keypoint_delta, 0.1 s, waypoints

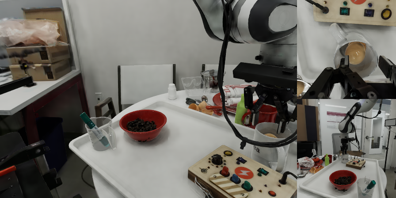R 292 294 463, -2 100 -2, -65 0 76, 53. Camera 403, -3 39 92, 100 6 0

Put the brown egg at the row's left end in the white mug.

R506495499506500503498498508
